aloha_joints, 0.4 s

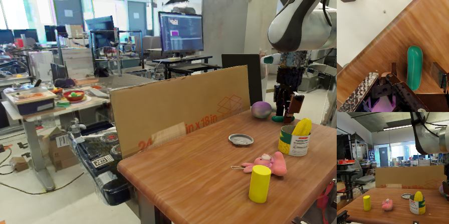R joints -20 44 -5 -101 6 146 -79, 593 -277 18, 0 0 -100, -78 63 0, 56. Camera 264 424 285, 77 -55 -33, -59 -81 -2
[-0.358, 0.775, -0.083, -1.763, 0.097, 2.543, -1.387, 0.64]

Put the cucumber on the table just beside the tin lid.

[-0.358, 0.775, -0.083, -1.763, 0.097, 2.543, -1.386, 0.13]
